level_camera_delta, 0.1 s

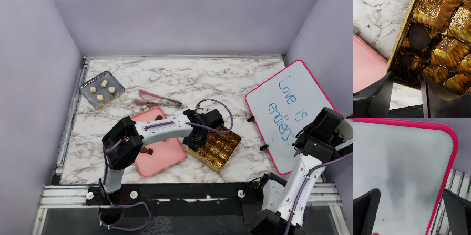R 532 734 319, 82 50 29, 33 0 -94, 88. L 74 882 375, 8 94 33, 97 1 -24, 37. Camera 953, 0 87 50, 100 0 0

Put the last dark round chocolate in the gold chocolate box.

R500500500 L476460510500508500502
